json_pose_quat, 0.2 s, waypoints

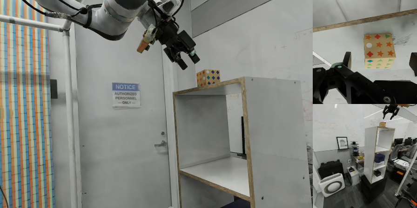R 614 -31 373, 57 -18 -80, 32 95 1, 88. Camera 158 -469 226, 57 82 4, 82 -56 -6
{"arm": {"position": [0.614, -0.031, 0.373], "rotation": [0.309, 0.155, 0.937, -0.046], "gripper": 0.088}}

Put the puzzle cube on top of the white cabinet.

{"arm": {"position": [0.615, -0.031, 0.373], "rotation": [0.309, 0.153, 0.937, -0.046]}}
